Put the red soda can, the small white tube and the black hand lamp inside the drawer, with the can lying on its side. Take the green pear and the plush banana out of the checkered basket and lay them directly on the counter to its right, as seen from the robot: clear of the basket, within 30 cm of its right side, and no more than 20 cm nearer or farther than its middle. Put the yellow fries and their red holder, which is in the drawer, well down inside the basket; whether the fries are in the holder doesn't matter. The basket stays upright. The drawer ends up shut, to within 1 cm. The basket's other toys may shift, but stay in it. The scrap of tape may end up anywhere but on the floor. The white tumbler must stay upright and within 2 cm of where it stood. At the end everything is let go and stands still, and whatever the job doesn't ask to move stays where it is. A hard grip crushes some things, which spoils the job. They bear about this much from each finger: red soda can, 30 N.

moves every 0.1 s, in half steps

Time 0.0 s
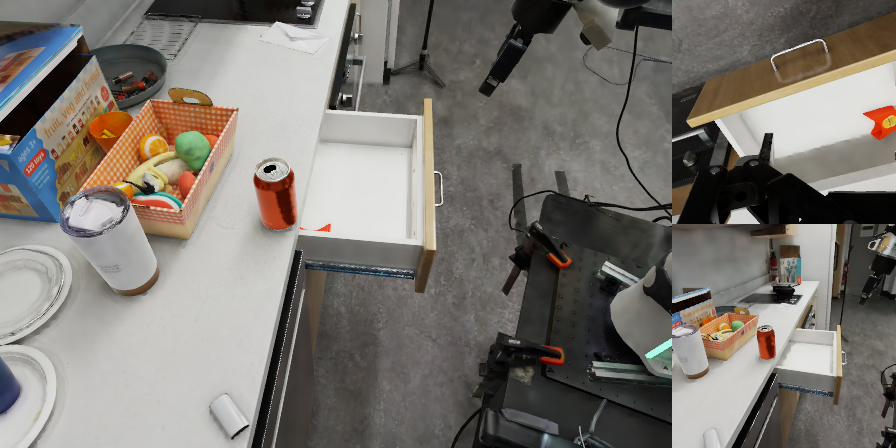C551 R568616417473596508457495410088e663515331

R483526504500494496500
R469550507499490491500
R442594515499480482500
R419628525496474477500
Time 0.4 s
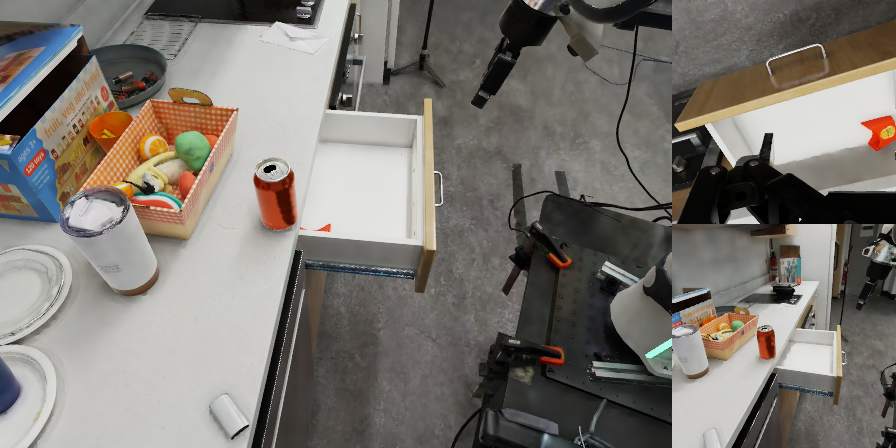C551 R564623416476597506462496408088e656514335

R401654537495468470500
R392670549497466466500
R384674556497464464500
R378674560500464463500
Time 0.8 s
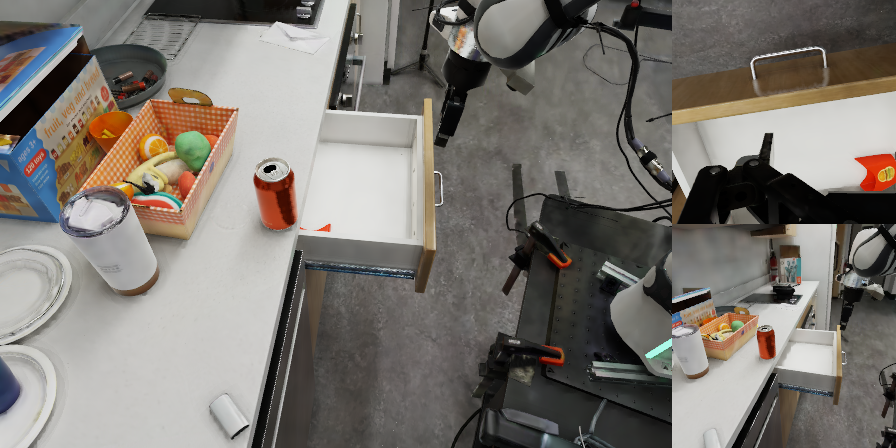C551 R551645417490600500477497403088e626513350

R392670558499470470500
R405666552501474477500
R438654542500482485500
R465640533501488492500
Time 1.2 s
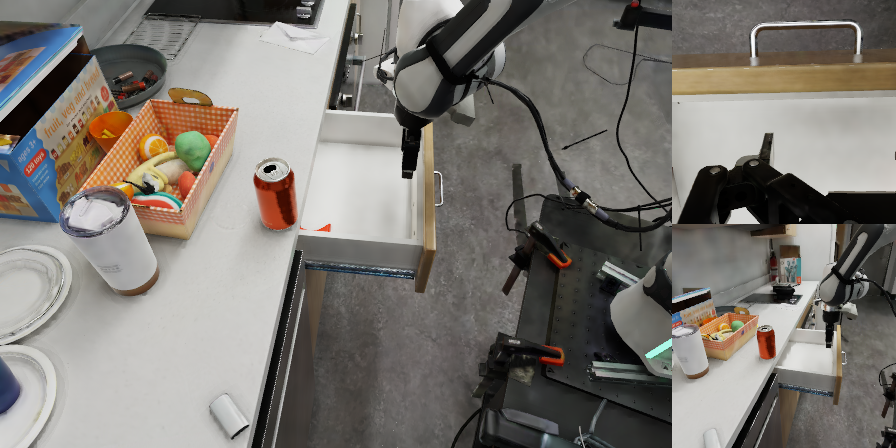C551 R540669421503600499488499401088e597524358

R498606525501494498500
R522576520
R540538514
R546512508
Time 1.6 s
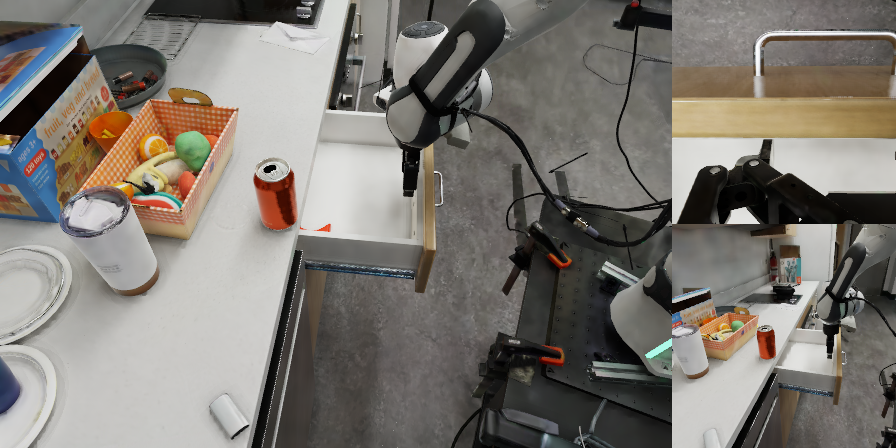C551 R543682424505600500490500401088e589531363

R564498498
R582492490
R601492485
R613490483
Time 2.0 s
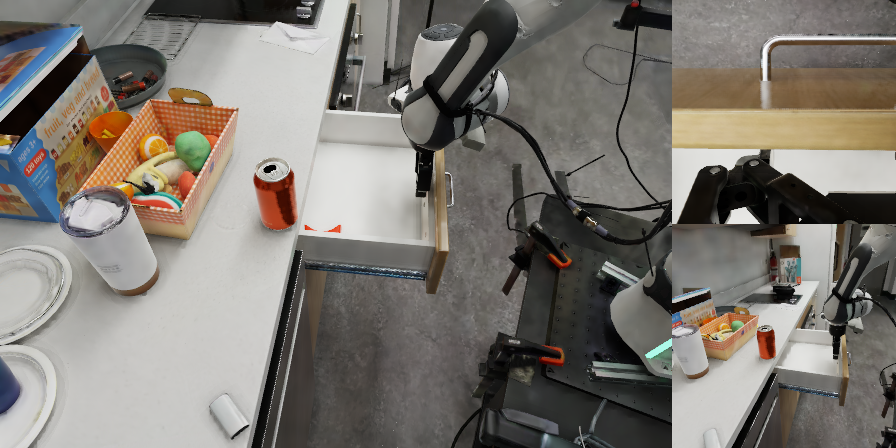C551 R551683424504600500490501401088e591529363

R601490485
R586490485
R558488489
R534488490
